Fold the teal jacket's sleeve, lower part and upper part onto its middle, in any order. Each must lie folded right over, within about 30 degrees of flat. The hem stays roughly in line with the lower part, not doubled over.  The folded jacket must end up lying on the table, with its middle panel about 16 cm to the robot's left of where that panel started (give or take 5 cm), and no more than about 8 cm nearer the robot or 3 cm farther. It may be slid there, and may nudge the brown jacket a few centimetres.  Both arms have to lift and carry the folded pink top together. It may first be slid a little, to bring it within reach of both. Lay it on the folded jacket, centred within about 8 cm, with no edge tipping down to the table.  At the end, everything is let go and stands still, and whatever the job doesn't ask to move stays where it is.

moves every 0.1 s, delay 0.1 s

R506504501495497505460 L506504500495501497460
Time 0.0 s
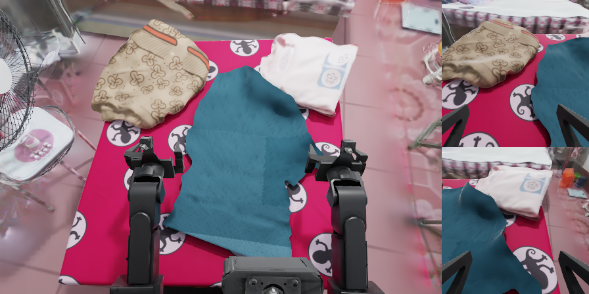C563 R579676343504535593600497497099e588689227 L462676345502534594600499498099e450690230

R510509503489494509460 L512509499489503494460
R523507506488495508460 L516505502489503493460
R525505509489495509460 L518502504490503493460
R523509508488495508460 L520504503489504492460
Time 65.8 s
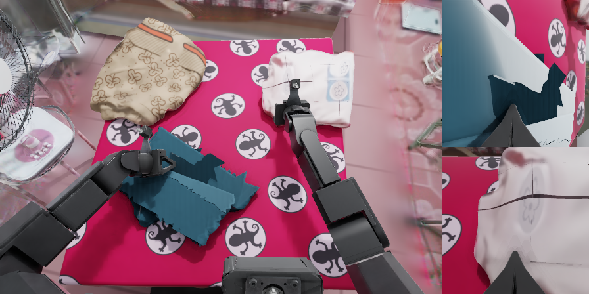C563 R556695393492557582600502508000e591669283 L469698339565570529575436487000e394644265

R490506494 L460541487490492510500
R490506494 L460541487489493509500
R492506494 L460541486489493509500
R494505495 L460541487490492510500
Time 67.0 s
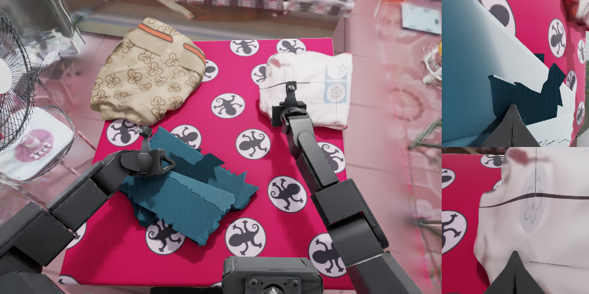C563 R553696392491557582599501510000e591670283 L469698339565570529576436487000e394644265

R501502499 L460541487490493509500
R501502499 L460541487489492510500
R500502499 L460541487489492510500
L461541487490493509500
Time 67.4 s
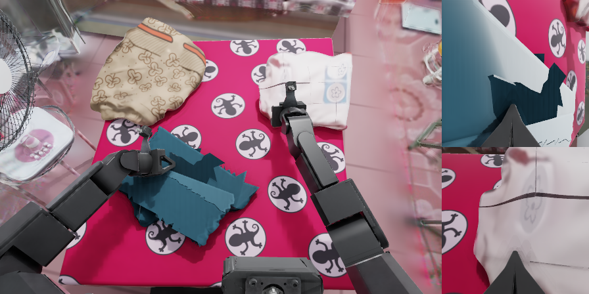C563 R553696392491557582599501510000e591670283 L469698339565571529576436487000e394644264

R500491496 L471530490492495507500
R498479492 L480519493495496505500
R511470489503498500500 L490508496498498502500
R526461491506495499500 L500497499500500500500
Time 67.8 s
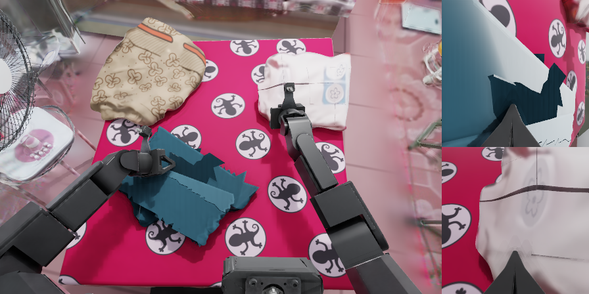C563 R549694387488560579599503513000e593670281 L469698339565570529576436487000e394643264

R545461494506496497500 L499485500
R554464498507498497500 L499472502
R538470502506500499500 L498473502
R537475504505501499500 L510477516507503501500
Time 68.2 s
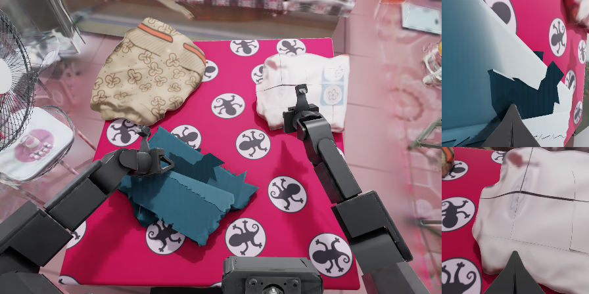C563 R559689382484559579598499521000e603669276 L469695338564572527576436490000e394643265

R538476505505499499500 L520485526509504503500
R546476505506500498500 L527488529510504503500e519512524
R552477506506501498500 L530493527508504503500e521513524
R547479505505500498500 L526495526507503502500
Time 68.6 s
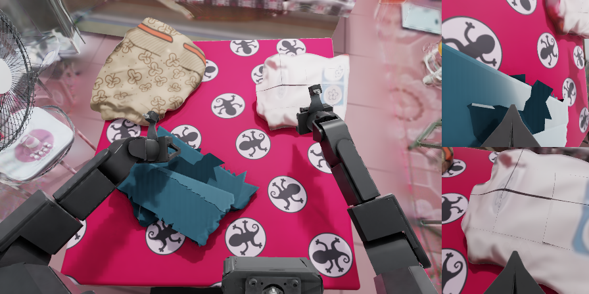C563 R568687380480558579596498527000e611667273 L475691347562571533579442479000e398644271

R545479505505500498500 L522492530509503503500
R547481506505500498500 L523494529509504504500
R549483506505500498500 L526497527508504504500
R550487507504501498500 L525497527508503504500
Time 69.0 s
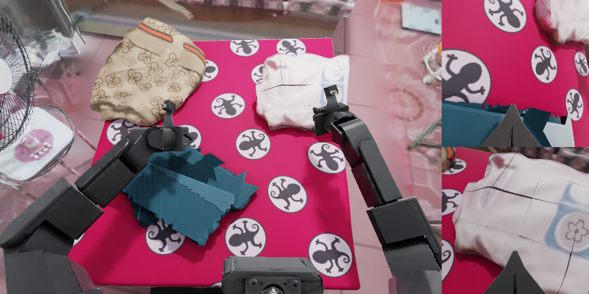C563 R577684379475556579594495534000e619663270 L485690357560570539580449469000e406647279

R552490507503502498500 L525497527508504504500
R551490507503502498500e518486494 L525499527508504504500
R551488508504502497500 L524499527508503504500
R551490508504502498500 L525500526508503504500
